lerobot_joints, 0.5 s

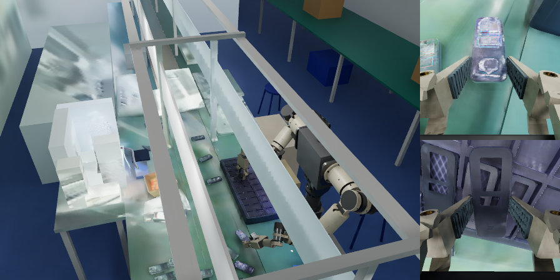R joints 149 -112 70 76 6 -129 14, 400 -279 70, 4 4 -100, -32 95 2, 46. L joints -122 -92 101 -85 -40 84 51, 527 236 41, 25 -67 -70, -93 -36 1, 45. Camera 1052 1438 1777, -19 -77 -60, -97 24 0
{"right_j1.pos": 149.4, "right_j2.pos": -112.2, "right_j3.pos": 70.1, "right_j4.pos": 75.9, "right_j5.pos": 5.8, "right_j6.pos": -129.0, "right_j7.pos": 14.2, "right_grip.pos": 61, "left_j1.pos": -121.7, "left_j2.pos": -92.2, "left_j3.pos": 101.3, "left_j4.pos": -85.3, "left_j5.pos": -39.9, "left_j6.pos": 83.7, "left_j7.pos": 51.5, "left_grip.pos": 60}

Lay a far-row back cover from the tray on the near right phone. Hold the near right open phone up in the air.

{"right_j1.pos": 149.4, "right_j2.pos": -110.4, "right_j3.pos": 61.3, "right_j4.pos": 78.0, "right_j5.pos": 16.3, "right_j6.pos": -129.9, "right_j7.pos": 6.2, "right_grip.pos": 43, "left_j1.pos": -122.1, "left_j2.pos": -93.7, "left_j3.pos": 103.0, "left_j4.pos": -88.6, "left_j5.pos": -39.3, "left_j6.pos": 86.7, "left_j7.pos": 48.7, "left_grip.pos": 44}
